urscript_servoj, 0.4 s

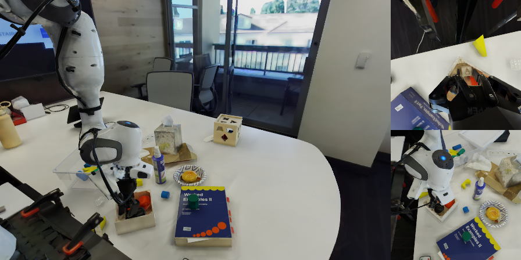R joints 4 43 -5 -143 31 171 -20, 332 -50 40, -23 3 -97, 23 97 -2, 44. Camera 9 -546 638, 77 46 -44, 51 -86 -2
servoj([0.0611, 0.7447, -0.0934, -2.4943, 0.5430, 2.9876, -0.3441])
rq_move(128)

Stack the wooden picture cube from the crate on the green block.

servoj([0.0119, 0.7583, -0.0567, -2.4877, 0.5482, 3.0126, -0.3872])
